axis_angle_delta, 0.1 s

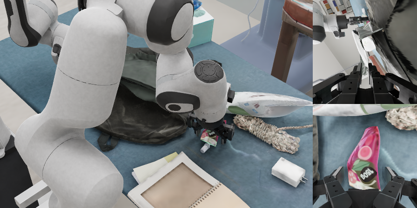R 498 -204 21, 26 11 -96, 38 -92 0, 71. L 443 181 135, 44 -89 -16, 28 30 -91, 11. Camera -249 -767 999, 50 54 -68, 73 -68 0

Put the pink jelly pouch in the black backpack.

right position: -0.2 0.0 0.2; rotation: 0.34 -0.77 0.53 0.1; gripper: 2.9
left position: 0.0 0.0 0.0; rotation: 0.87 0.49 0.10 0.1; gripper: 0.0
